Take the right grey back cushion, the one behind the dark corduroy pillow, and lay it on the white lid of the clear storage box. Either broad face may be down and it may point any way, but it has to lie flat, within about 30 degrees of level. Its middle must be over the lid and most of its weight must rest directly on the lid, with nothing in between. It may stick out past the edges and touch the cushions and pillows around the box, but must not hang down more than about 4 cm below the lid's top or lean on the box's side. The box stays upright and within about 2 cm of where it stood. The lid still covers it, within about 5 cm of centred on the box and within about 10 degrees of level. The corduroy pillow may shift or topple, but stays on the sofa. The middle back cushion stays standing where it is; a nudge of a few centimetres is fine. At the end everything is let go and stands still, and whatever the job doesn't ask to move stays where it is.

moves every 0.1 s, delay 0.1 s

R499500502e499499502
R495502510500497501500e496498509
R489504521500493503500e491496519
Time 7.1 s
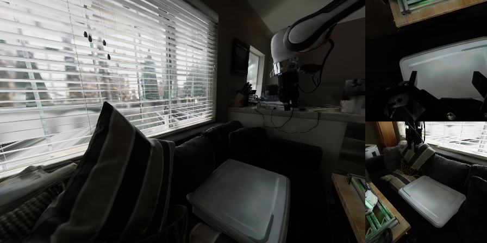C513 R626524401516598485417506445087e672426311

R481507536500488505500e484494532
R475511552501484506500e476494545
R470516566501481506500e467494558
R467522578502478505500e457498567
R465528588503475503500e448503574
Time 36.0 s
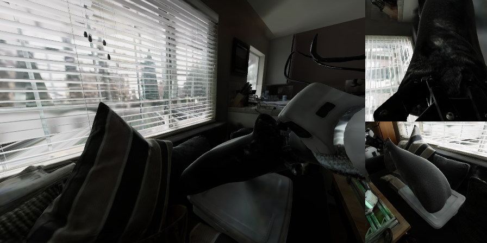C513 R563537338517532593498595468034e624434318

R536561514514510492490
R536560515514510492490
R536558514514509491490
R535551513514508492490
R534550512515508492490
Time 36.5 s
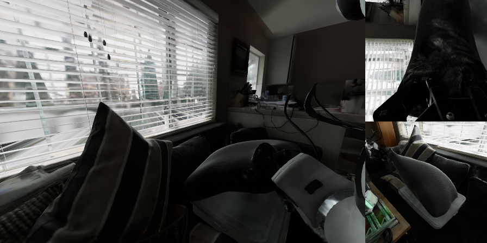C513 R564558338520522596499598478035e603448319

R535549512515508492490
R536544517515508492490
R538547520515508492490
R538550521515508491490
R538541521513507490490
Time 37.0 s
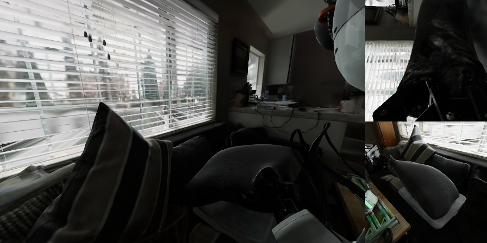C513 R563571335522514597497599486035e591463315

R537542519514506489490
R534542518514505489490
R529542515515504490490
R526539513515503491490
R525525510513502491490
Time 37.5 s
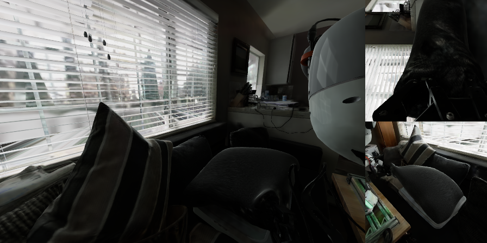C513 R565591337525505597499600495035e583482311

R523519510513502492490
R521513510512502494490
R520510512512502495490
R520504512511502494490
R521502513510501493490
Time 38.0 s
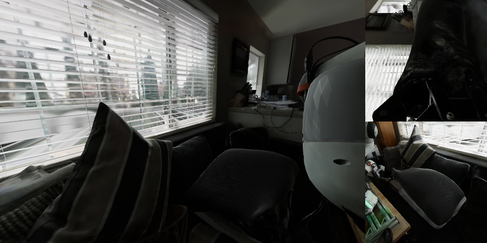C513 R565601336526501597498600500035e580494307

R521501513510501493490
R521502514510501493490
R521503514510500493490
R521504514509500492490
R522505514509500492490
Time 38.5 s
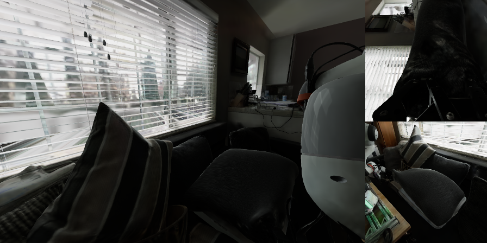C513 R564604336526499597497600502035e580499306

R522505515509500492490
R522503515508500492490
R522501515508500492490
R523499515507500492490
R523498515507500492490
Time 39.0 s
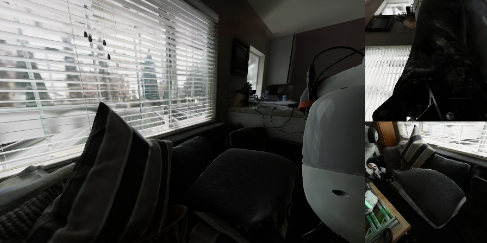C513 R563606336526497597497600504035e580502304

R523498516507500492490
R523498515507500492490
R522497515506500492490
R522496514506501493490
R521495514506501493490
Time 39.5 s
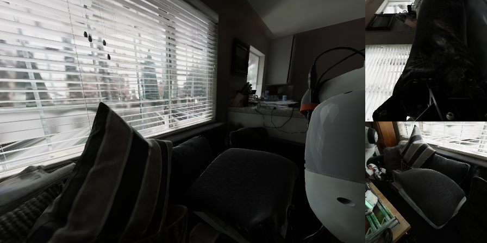C513 R564606336525496597498600505035e580503304

R521495514506502493490
R521495514505502493490
R521495514505502493490
R521495514505502493490
R521495514505502493490
R521495514505502493490
R521495514505502493490
R521495514505502493490
R500500500500500500490
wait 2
R503501500
R505501499
R506501499
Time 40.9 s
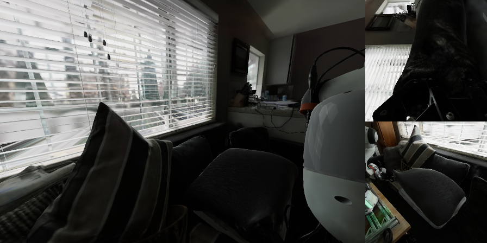C513 R562606337525496597497600505035e580503304

R506500499e500500500
R506500499
R506499499
R506499499
R506501499500500499540
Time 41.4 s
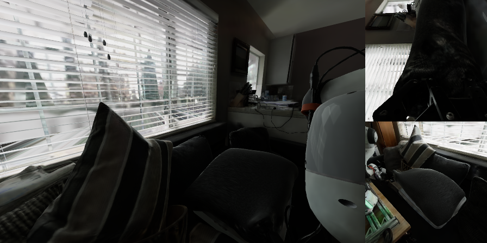C513 R562607337524496597497600505035e580503303

R506502499500500499540
R506504499500500499540
R505499501502501499540
R505497502503501499536
R504497503503501499527
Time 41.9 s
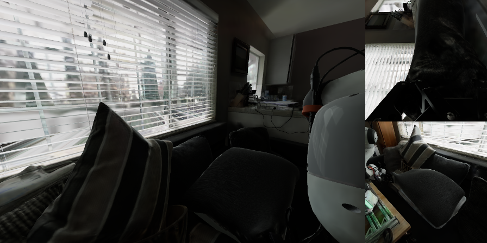C513 R563610336524499597497600502068e580504302

R494496493504501499519
R485494484504501499510
R476490474504501499500
R470486468504502498500
R470474468505503497500
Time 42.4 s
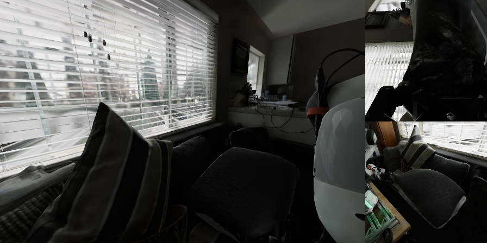C513 R559610331522500597495600501087e581505300

R472464470505503496500
R479452478505504496500
R486443485505504495500
R493435493504504495500
R497430498504504496500
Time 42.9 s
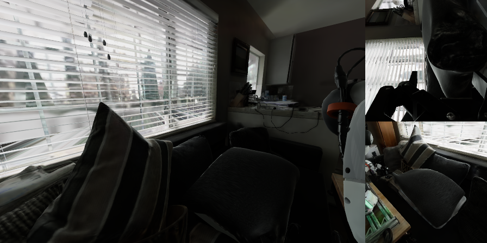C513 R548600320521499598494600502087e583504295

R502444502503504496500e503462503
R508460505503504495500e502472503
R511474506503504495500
R512482508503504495500
R511485508503504495500
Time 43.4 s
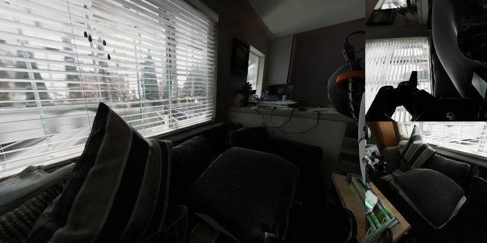C513 R546588318522499598494600502087e584495295

R510485507503504495500
R507486506503503496500
R504489503502502498500
R502493501
R501497500
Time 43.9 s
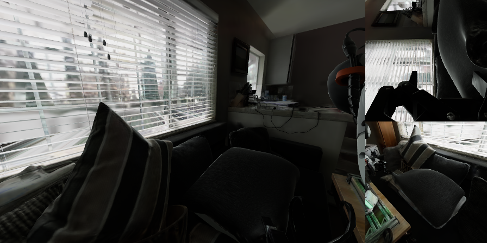C513 R548584320524496597498600505087e584493295

hold
hold
hold
hold
hold
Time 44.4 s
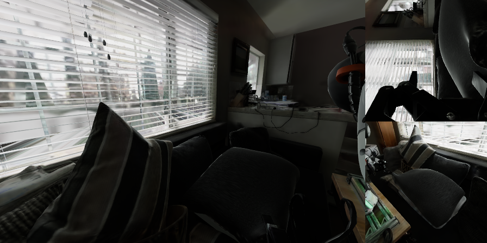C513 R548584320524496597498600505087e584493295

hold
hold
hold
hold
hold
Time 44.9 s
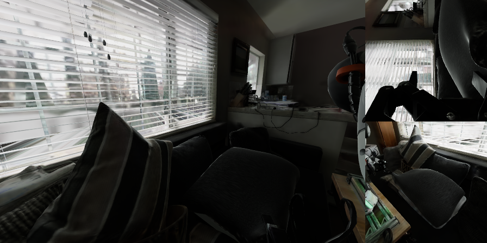C513 R548584320524496597498600505087e584493295

hold
hold
hold
hold
hold
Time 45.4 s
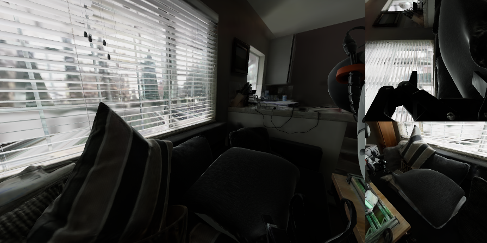C513 R548584320524496597498600505087e584493295

done
